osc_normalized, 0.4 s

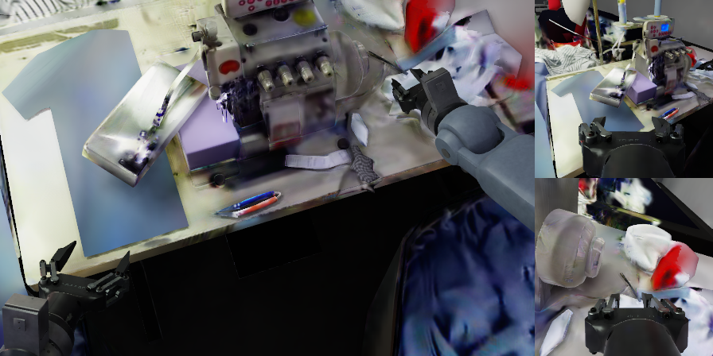R 777 -431 71, 81 -9 -57, 7 -96 26, 37. L 546 193 232, 73 -42 -54, -50 -86 0, 81. Camera 133 79 1150, 43 -15 -89, -33 -94 0

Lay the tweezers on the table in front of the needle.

[0.058, -0.044, -0.027, 0.006, 0.002, -0.013, 0.26, 0.000, 0.000, 0.000, 0.000, 0.000, 0.000, -0.59]
